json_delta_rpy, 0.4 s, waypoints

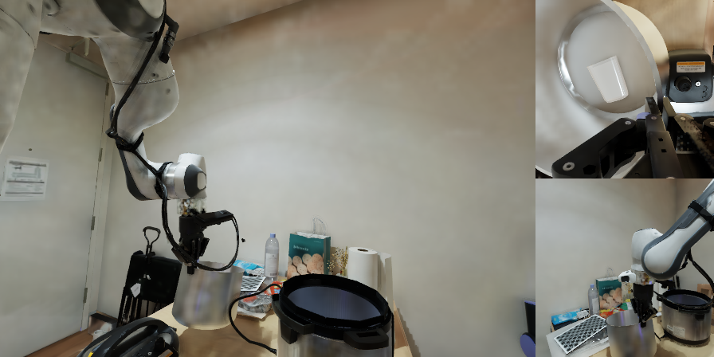R 516 155 248, 8 -2 -100, -100 6 -8, 8. Camera -28 -304 484, 92 38 7, 38 -93 4

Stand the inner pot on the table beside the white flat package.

{"arm": {"position": {"x": 42.5, "y": 0.3, "z": -22.6}, "rotation": {"roll": 0.8, "pitch": -1.3, "yaw": 0.5}, "grip": 0.00}}
